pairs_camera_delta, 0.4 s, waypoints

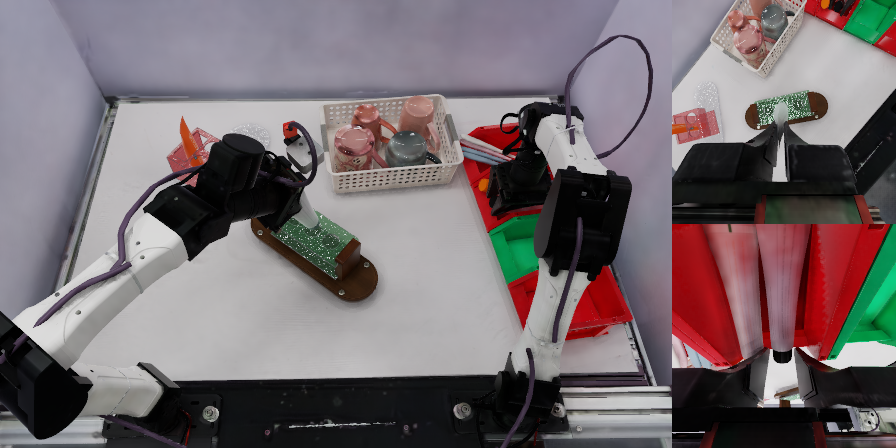R 338 -46 1064, 5 52 85, 5 85 -52, 38. L -69 -35 849, 58 -19 79, 66 67 -33, 10. Camera 946, 0 -52 -86

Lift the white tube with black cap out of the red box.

R: position x=+0 y=+0 z=+0 rotation rx=+0.0 ry=+0.2 rz=+0.0 grip=-1 | L: position x=-2 y=+17 z=+17 rotation rx=+0.0 ry=+0.5 rz=+0.8 grip=-10
